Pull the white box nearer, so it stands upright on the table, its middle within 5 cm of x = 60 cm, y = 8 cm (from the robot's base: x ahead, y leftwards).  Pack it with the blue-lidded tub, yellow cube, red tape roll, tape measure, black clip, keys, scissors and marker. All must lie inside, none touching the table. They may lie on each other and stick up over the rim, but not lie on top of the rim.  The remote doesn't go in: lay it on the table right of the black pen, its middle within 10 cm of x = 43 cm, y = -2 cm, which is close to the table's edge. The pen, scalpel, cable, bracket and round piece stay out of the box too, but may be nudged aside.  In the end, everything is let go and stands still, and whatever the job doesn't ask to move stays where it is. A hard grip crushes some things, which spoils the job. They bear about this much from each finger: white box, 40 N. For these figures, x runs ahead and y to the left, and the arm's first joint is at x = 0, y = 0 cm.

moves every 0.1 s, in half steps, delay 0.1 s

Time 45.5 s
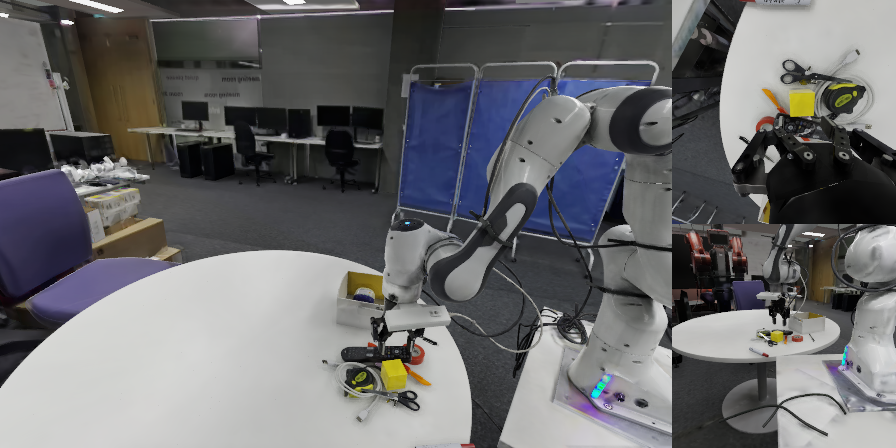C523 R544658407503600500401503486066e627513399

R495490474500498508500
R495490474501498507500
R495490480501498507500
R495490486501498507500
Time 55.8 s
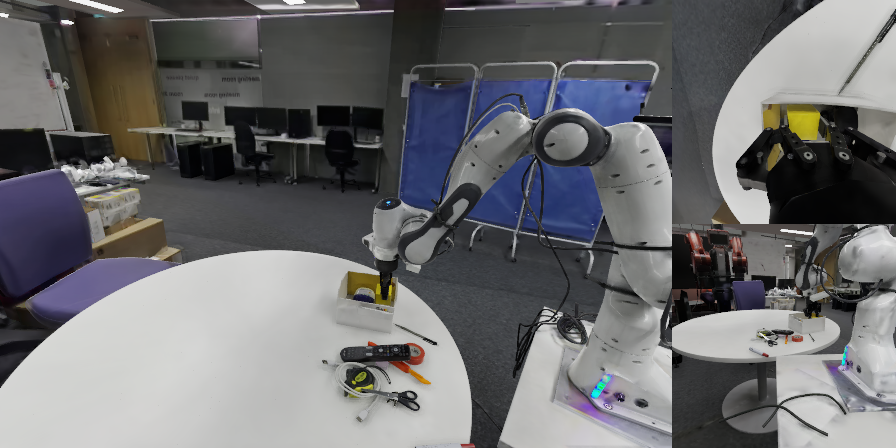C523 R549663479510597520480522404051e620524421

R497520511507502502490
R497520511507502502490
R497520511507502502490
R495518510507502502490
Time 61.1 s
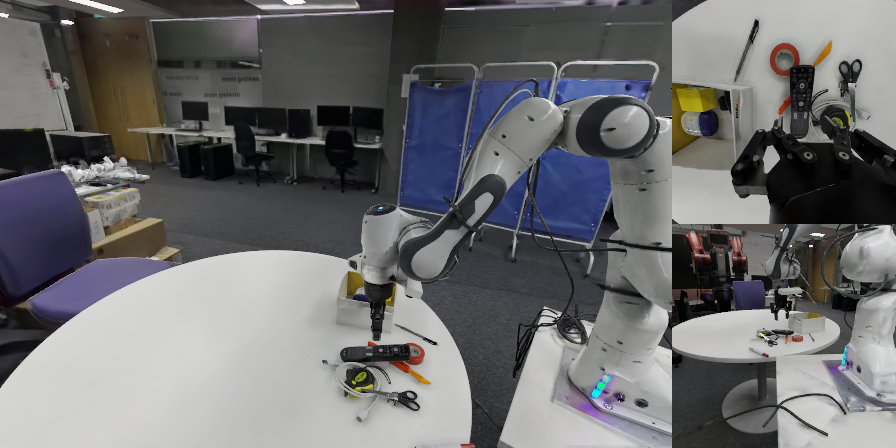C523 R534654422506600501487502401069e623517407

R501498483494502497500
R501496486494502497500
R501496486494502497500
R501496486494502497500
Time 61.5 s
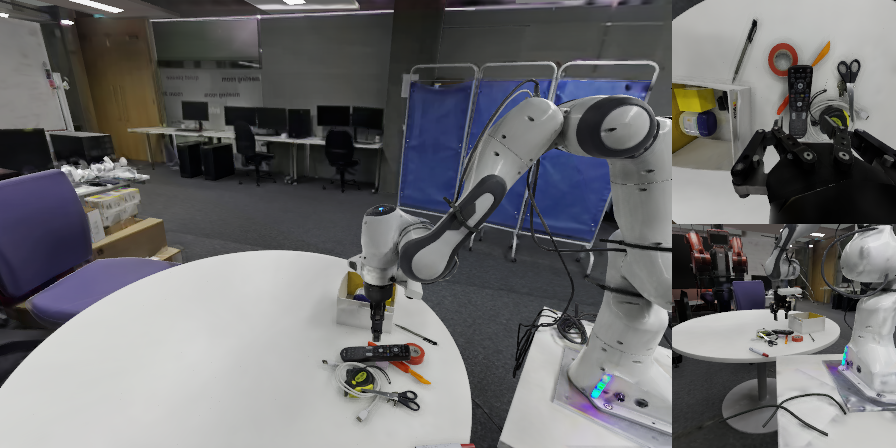C523 R534655421506600501486502401069e623517407

R500496489
R500496492
R500496497
hold
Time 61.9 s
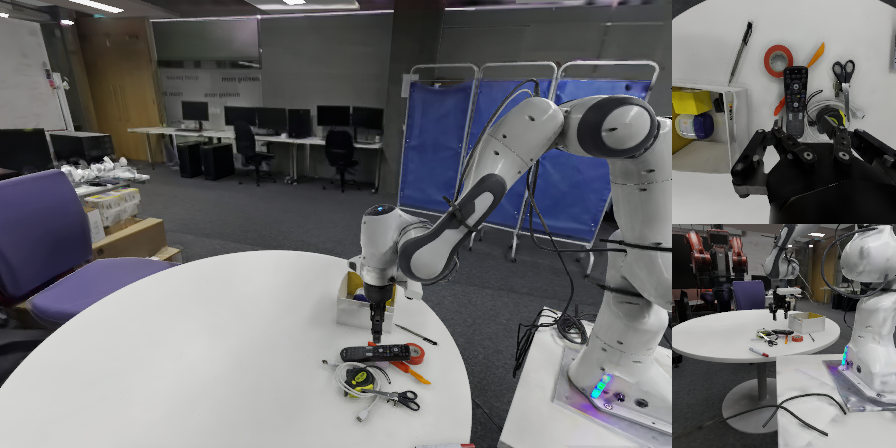C523 R534654419507600499485500401069e623517407

hold
hold
hold
hold
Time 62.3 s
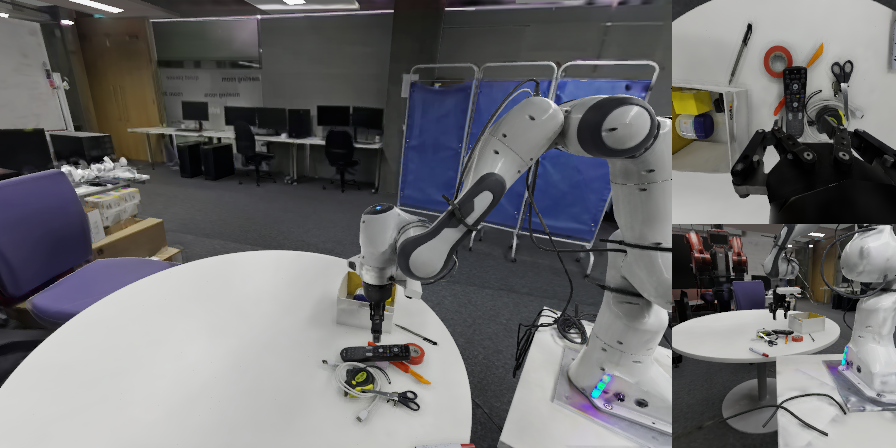C523 R534654420507600499485500401069e622518407

hold
hold
hold
hold
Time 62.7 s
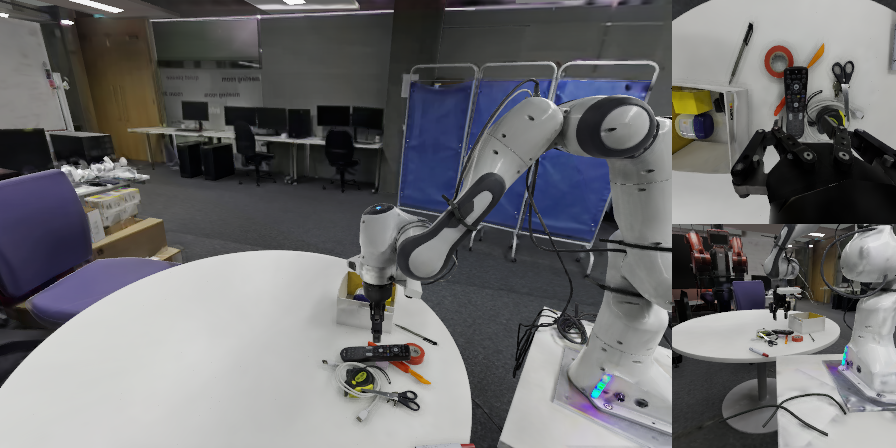C523 R534654420507600499486500401069e622518407

R499522501500496500500
R497544506
R495560507501494501500
R490568509500494503500
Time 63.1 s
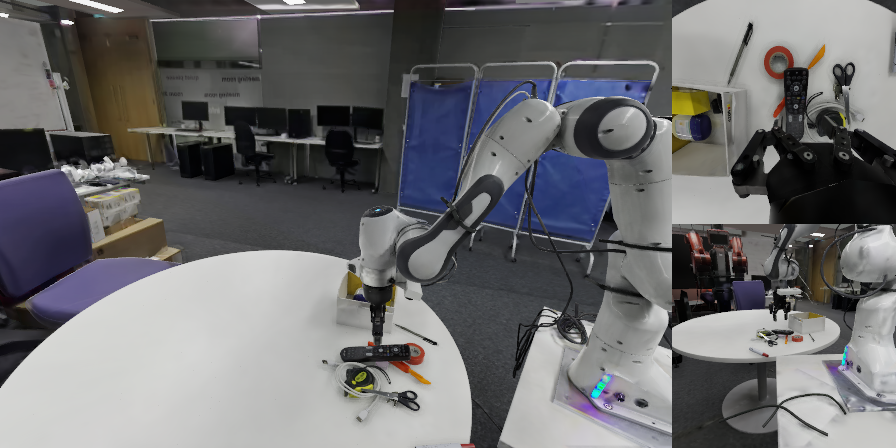C523 R534658419509600498487499401069e620519408

R488564511501494504500
R487558512504496504500
R487550512505498506500
R488544514505498506500
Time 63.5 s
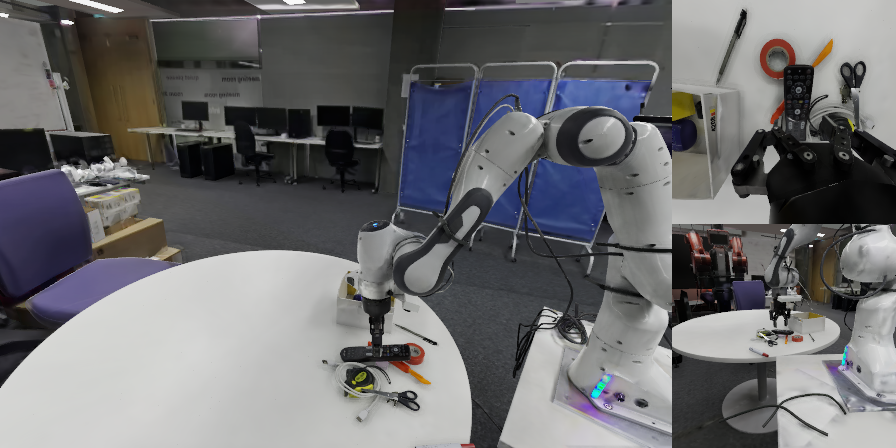C523 R534666419509600496489498401069e616523410

R490536512507498505500
R490530512507498505500
R490522512507498505500
R491516511507498505500
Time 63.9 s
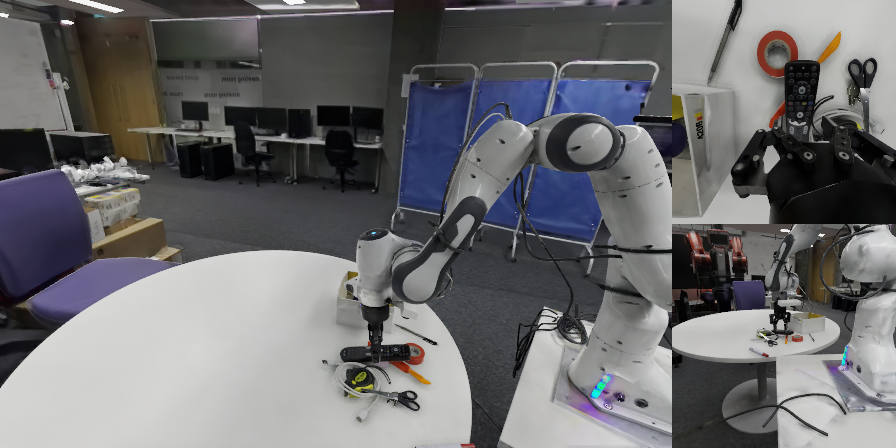C523 R534671419509599496489497401069e614526411

R491510511507498505500
R491506511507500505500
R491504511508500506500
R493504510508500506500
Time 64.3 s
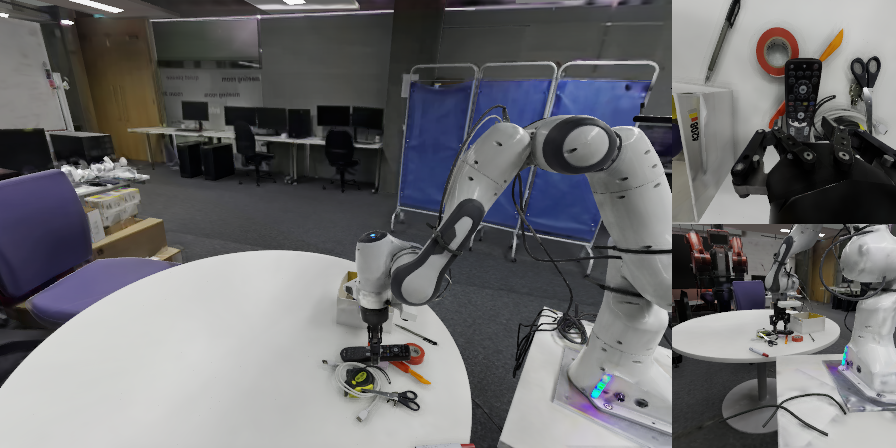C523 R534672419509599496489497401069e613527411

R493504510507500505460
R497504506506500503460
R500504503504502502460
R501502501503502503460
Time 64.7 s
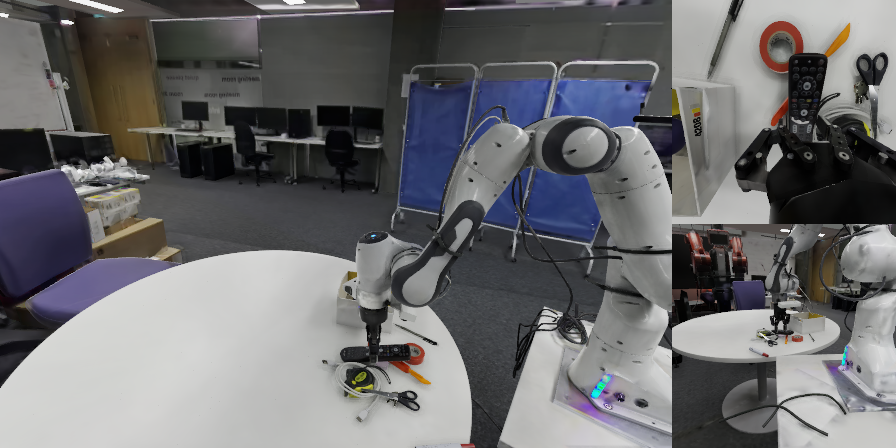C523 R533672421508600499490500401050e612527411

R504500499501502501460
R507500499500500500460
R507500499500500500460
R507500499
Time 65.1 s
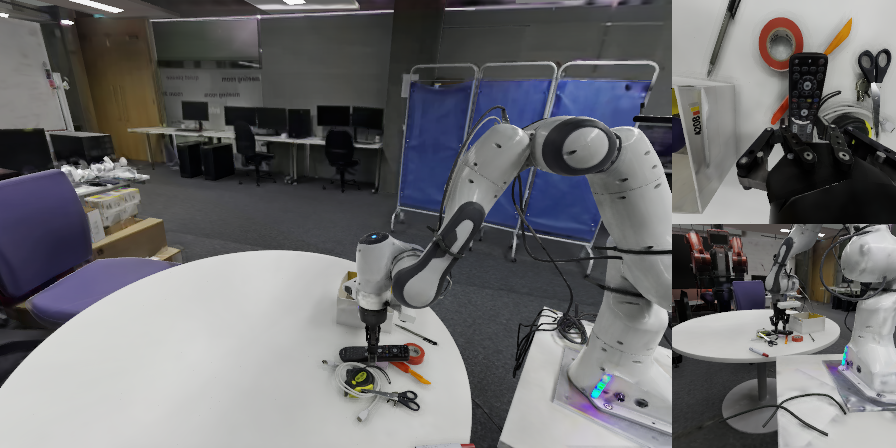C523 R532672421507600499489500401049e612527411

R507500499
R507500499
R507500499
R512472495
R514442492
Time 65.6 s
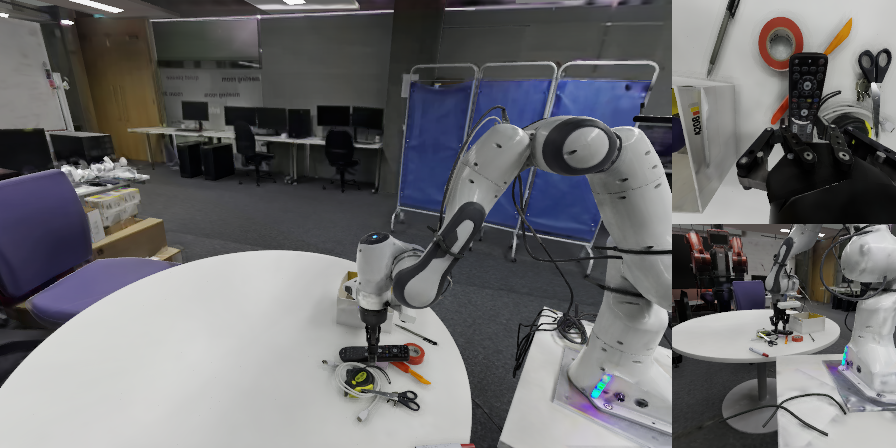C523 R532672421506600500489500401049e613526410

R522416485
R526394478
R524408478
R518432481
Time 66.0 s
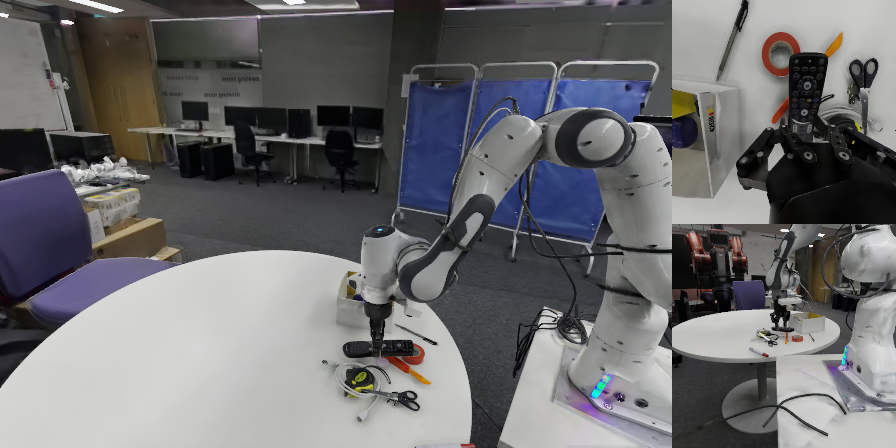C523 R535664420506600501490502400049e617522409

R512456486
R506474489496502496490
R502480490494502497490
R498480491494502497490
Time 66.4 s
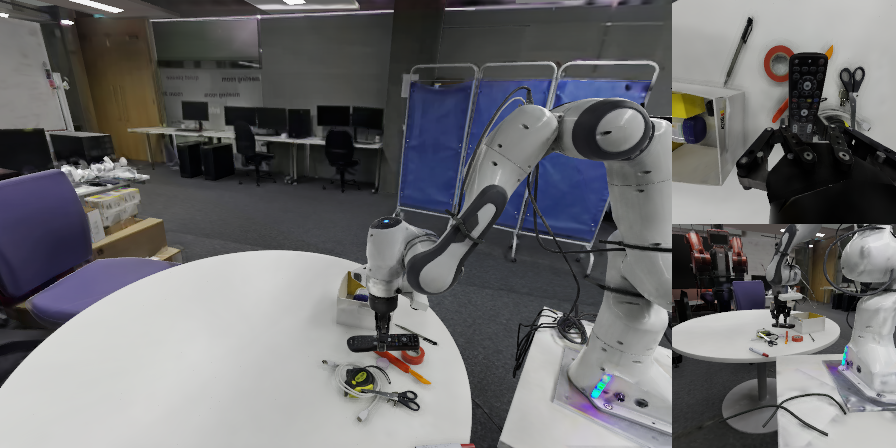C523 R537661419506600501490502401049e621519407

R495480494
R493482498
R493488501
R494496503
